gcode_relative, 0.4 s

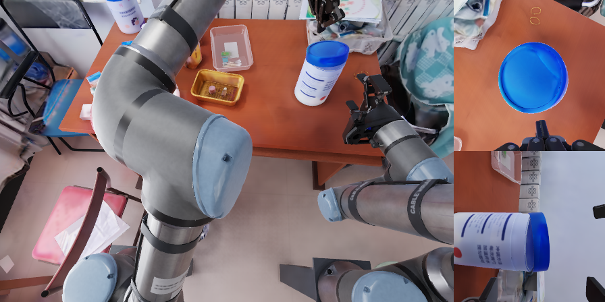R 516 -308 236, 95 22 -25, 24 5 97, 87. L 657 -209 317, 11 -22 -97, -88 -47 0, 0. Camera 69 1 770, 41 6 -91, 6 -100 -4

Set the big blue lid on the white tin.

T1 G91 G1 X0.0 Y0.0 Z0.0 A0.0 B0.0 C0.0 S87.6
T2 G91 G1 X-0.5 Y-9.4 Z-5.4 A-0.4 B-0.3 C-0.1 S0.4
